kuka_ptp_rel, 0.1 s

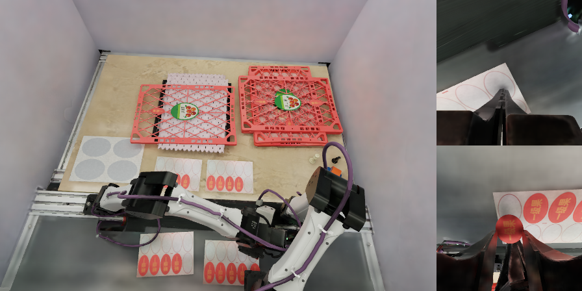R joints 151 92 56 -54 0 -28, -194 -181 53, 1 -1 -100, 2 100 -1, 32. L joints -102 132 103 -45 -2 -82, -128 -180 21, -2 -27 -96, -34 -91 26, 0. Camera -180 -47 867, 46 0 -89, 5 -100 2

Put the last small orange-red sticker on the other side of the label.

R: PTP_REL {A1 -0.03, A2 -0.03, A3 0.12, A4 -0.05, A5 0.01, A6 -0.03}
R: GRIP(22.0)
